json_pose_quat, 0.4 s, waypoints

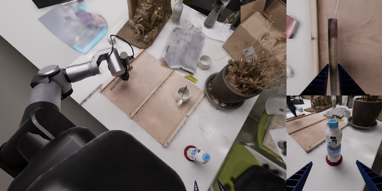R 190 -351 162, 71 59 -38, 64 -77 0, 102. L 399 355 54, 21 13 -97, -2 -99 -14, 24. Camera 154 -7 879, 25 19 -95, 61 -80 0
{"right": {"position": [0.190, -0.351, 0.162], "rotation": [0.190, -0.781, -0.283, -0.523], "gripper": 0.102}, "left": {"position": [0.399, 0.355, 0.054], "rotation": [0.068, -0.992, 0.019, -0.104], "gripper": 0.024}}

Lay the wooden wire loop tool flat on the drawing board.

{"right": {"gripper": 0.103}, "left": {"position": [0.403, 0.345, 0.024], "rotation": [0.068, -0.992, 0.018, -0.104], "gripper": 0.000}}
